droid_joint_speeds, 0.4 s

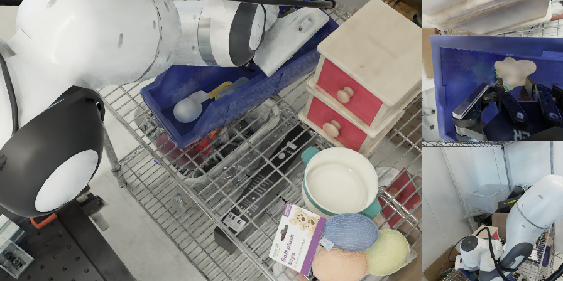R joints 9 64 4 -71 -33 154 -53, 811 151 42, 40 -12 -91, -92 -3 -40, 45. Camera 328 -250 885, 27 36 -89, 79 -61 0

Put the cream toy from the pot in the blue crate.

[0.00, 0.00, -0.01, 0.00, 0.01, 0.00, 0.00, 0.64]
